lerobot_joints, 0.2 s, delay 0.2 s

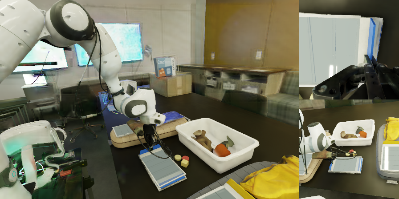R joints 29 44 -7 -116 14 160 6, 540 207 45, 0 0 -100, -8 100 0, 4. Camera 299 -452 546, 34 89 -29, 92 -38 -7
{"j1.pos": 29.0, "j2.pos": 44.2, "j3.pos": -6.7, "j4.pos": -115.7, "j5.pos": 14.1, "j6.pos": 160.1, "j7.pos": 6.1, "grip.pos": 4}

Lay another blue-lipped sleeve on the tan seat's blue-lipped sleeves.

{"j1.pos": 32.6, "j2.pos": 29.4, "j3.pos": -11.1, "j4.pos": -121.1, "j5.pos": 10.7, "j6.pos": 150.0, "j7.pos": 8.6, "grip.pos": 0}
